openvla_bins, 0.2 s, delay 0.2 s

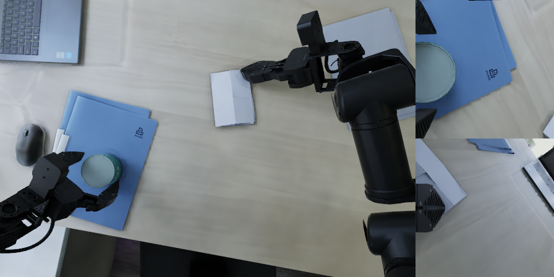R 104 -173 700, -76 -7 65, 45 -77 44, 0. L -266 74 666, 26 -29 92, 79 62 -3, 105. Camera 718, 0 -5 -100

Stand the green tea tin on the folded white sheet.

128 128 128 128 128 128 0 128 128 133 128 128 128 249
